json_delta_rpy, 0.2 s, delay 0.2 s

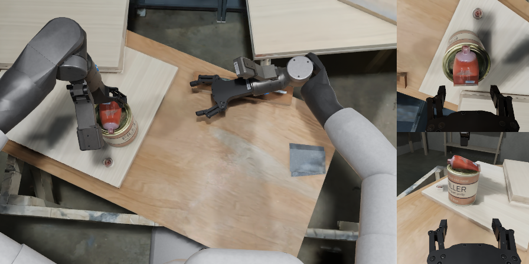R 478 75 132, -22 95 -21, 97 24 8, 72. L 418 288 214, 4 1 -100, -13 99 0, 71. Camera 105 56 1044, 30 1 -96, 4 -100 0

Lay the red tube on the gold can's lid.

{"done": true}
